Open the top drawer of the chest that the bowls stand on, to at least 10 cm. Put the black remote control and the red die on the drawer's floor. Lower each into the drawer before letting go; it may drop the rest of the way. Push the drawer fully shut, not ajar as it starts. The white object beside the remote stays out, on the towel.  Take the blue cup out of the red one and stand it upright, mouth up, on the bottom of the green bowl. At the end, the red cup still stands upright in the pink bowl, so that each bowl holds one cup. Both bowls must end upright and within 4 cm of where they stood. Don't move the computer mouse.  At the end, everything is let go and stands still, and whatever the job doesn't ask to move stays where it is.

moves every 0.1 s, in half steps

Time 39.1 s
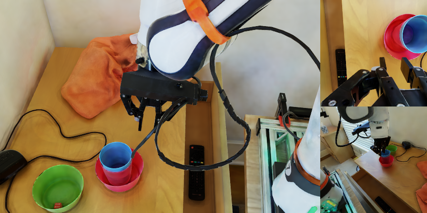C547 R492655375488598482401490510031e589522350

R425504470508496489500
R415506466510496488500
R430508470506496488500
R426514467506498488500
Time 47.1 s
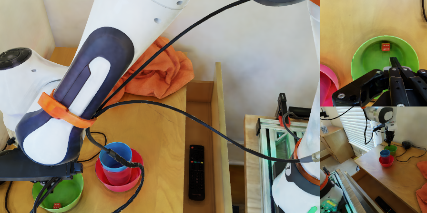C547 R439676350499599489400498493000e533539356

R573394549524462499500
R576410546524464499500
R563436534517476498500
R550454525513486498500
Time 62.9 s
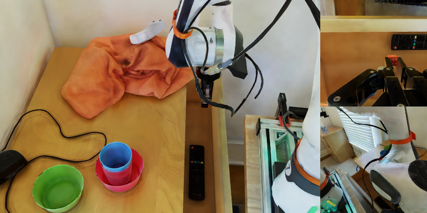C547 R535704439501600494493494400014e548540388

R494582525501498502490
R493586523500498504490
R492592524500498504490
R495596522498498505490
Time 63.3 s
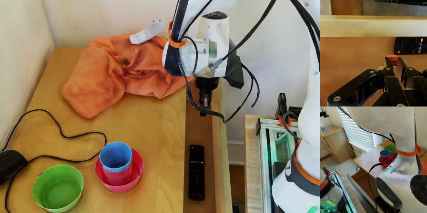C547 R535714439501600492493492401014e545548397

R495592522
R494586521497500504490
R494562521
R492540520
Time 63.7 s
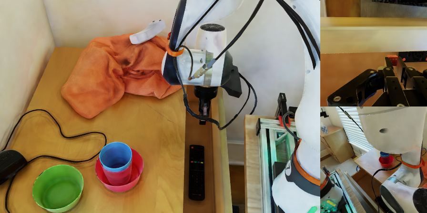C547 R536724440501599489493489401014e543557404

R491520518504500505517
R490510516504500505517
R492504515504500505517
R495504513504500505508
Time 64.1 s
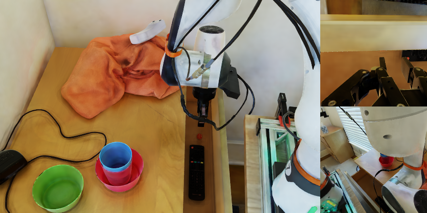C547 R535726441500600490493490401031e543559406

R500504509
R502504504
hold
hold
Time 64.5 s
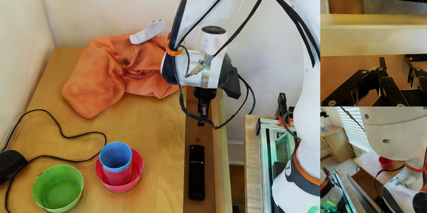C547 R535727442499600491493491401031e544559407

hold
hold
hold
R502474499504500498500
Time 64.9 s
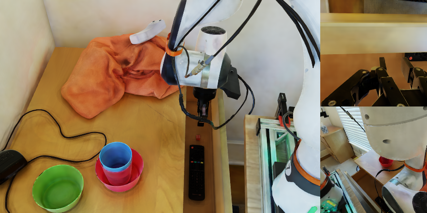C547 R535727442499600491494491401031e544559406

R503448501508500498500
R505404497513504498500
R510366493516510497500
R511346486512526497500
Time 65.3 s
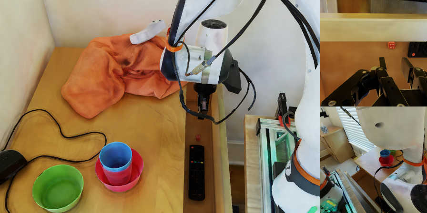C547 R535718445500600498492498400031e544553401

R509340478506542499500
R507358468500546500500
R507378463496544502500
R509418464494530501500
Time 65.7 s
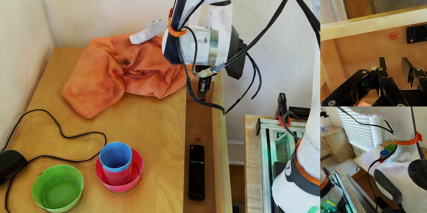C547 R535700446500600503472503404031e546541387

R509452464494518501500
R511476468493510499500
R511488472493506499500
R508492476493504499500
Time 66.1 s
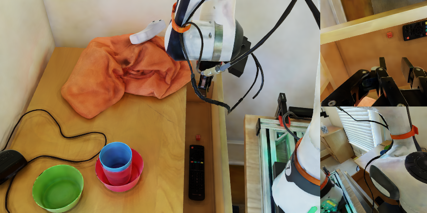C547 R535697445500600502468502405031e548537383

R507490477493502499500
R505490482
R501490488
R498492492
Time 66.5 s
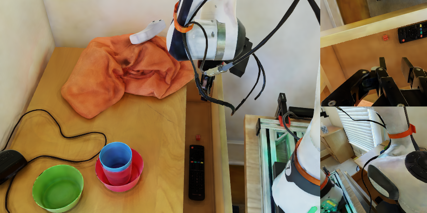C547 R536696442500600500467500406031e549536382

R498496496
hold
hold
R502502504
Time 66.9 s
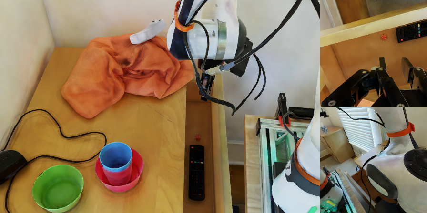C547 R536695442500600500467499406031e550535381

R502502504
R502502504
R499502503
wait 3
R522504500500512500470
R544504499501526502470
R571504495501540502472
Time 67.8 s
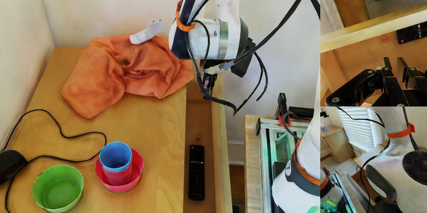C547 R539695441500600499461499408013e551535382

R588502493500548504483
R597498493502552504493
R597494493503554505500
R589500495505552506500
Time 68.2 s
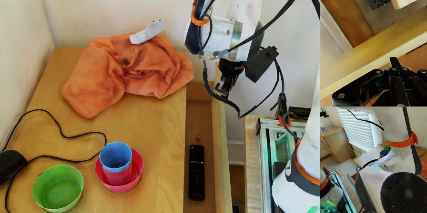C547 R552697440499600497439497420000e554535384

R580508495505550506500
R552532497505536506500
R530554497505522506500
R512568501504510505500
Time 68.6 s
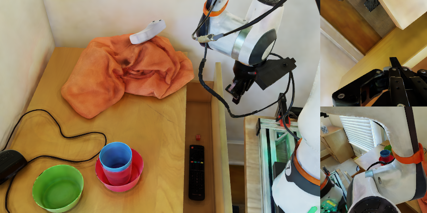C547 R560699439494600499426495433000e557535387

R503578507
R502562513
R503544514
R480528514504498503500
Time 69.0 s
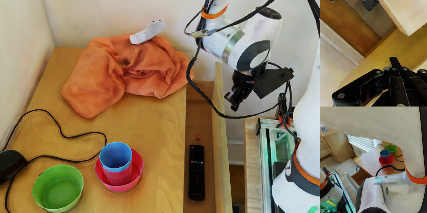C547 R559707438492600499425493434000e556541395

R458516514505498511500
R431512514506500517500
R414510515504500522500
R432510511502500519500
